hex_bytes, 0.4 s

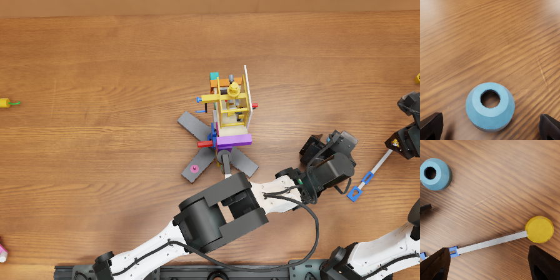R 460 805 295, -24 94 24, 87 9 49, 66. L 325 883 299, 53 50 69, 80 -1 -60, 78. Camera 913, 0 94 34, 100 0 0

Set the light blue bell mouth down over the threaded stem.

8008008008008008005118058018B58057FA80230A
